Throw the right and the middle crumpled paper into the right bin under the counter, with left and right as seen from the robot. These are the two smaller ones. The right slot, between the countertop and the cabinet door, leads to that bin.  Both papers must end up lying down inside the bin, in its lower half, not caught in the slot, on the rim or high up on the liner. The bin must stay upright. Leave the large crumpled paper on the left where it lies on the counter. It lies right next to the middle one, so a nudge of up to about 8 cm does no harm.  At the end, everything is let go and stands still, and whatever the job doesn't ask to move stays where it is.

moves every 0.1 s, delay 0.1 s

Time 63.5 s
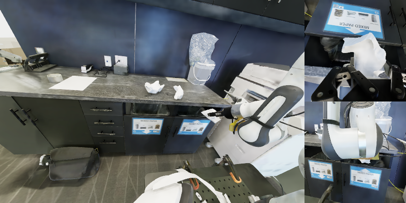C533 R623604386487572568402503478064e616474310

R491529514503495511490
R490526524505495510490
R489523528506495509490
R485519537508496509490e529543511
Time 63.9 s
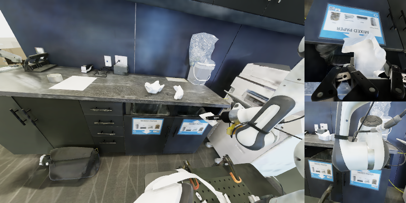C533 R625614390482571568403499475064e625484315

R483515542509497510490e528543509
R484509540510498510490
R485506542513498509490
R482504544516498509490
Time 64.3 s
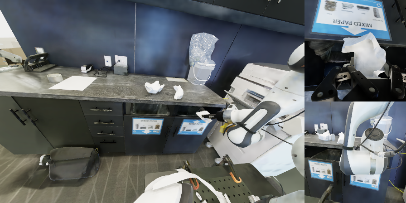C533 R624619401477564573404495474064e631495318

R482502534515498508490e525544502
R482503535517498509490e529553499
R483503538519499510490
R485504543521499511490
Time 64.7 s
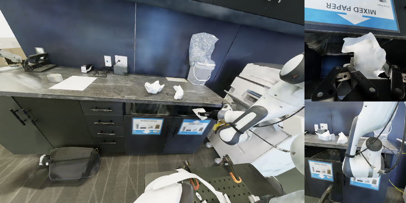C533 R621620413473554580404494472064e635507320

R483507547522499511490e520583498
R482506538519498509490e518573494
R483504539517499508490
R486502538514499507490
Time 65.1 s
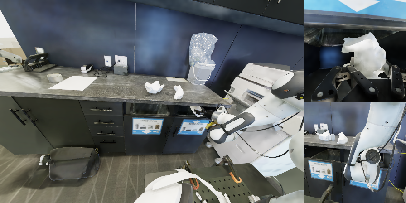C533 R618623425470539587405493471064e640524320

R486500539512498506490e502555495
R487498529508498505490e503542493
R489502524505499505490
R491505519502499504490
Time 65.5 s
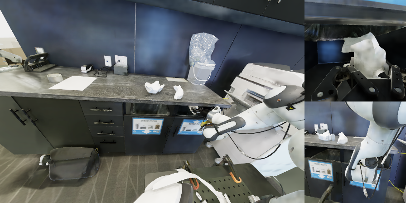C533 R616625435470529591405493470064e641537319

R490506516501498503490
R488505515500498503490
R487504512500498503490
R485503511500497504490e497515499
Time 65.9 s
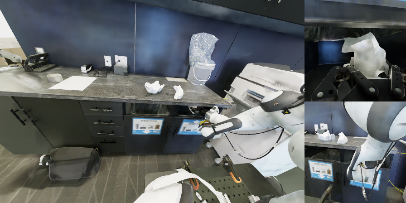C533 R616627440471529591404494471064e640543318

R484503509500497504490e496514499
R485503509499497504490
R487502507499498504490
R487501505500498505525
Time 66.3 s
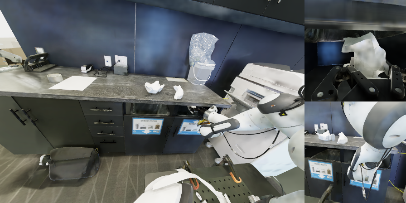C533 R616629443471530591404495471064e639546318

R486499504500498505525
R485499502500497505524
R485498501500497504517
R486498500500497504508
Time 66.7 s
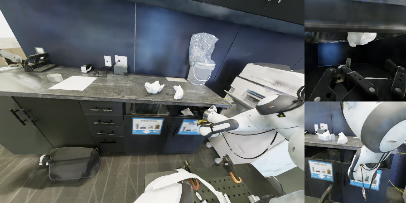C533 R616630444471530591404495471084e639548318

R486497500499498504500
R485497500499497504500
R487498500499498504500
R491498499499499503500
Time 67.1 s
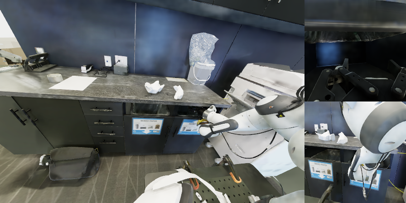C533 R614629445470529591405494470088e638549319

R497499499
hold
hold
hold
